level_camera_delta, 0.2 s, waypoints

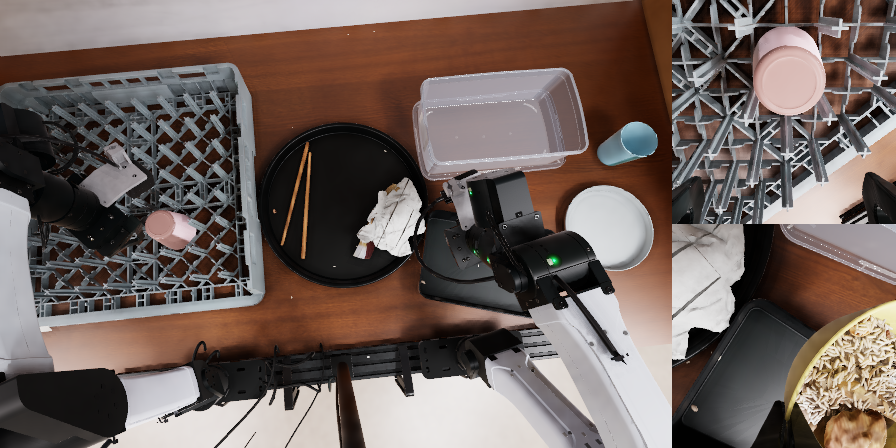R 227 610 110, 7 93 35, 90 -21 38, 3. L -351 584 112, 0 100 -1, 78 -1 -62, 77. Camera 778, 0 98 19, 100 0 0

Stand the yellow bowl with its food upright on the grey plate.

R572514506492519500497 L500500500500500500501
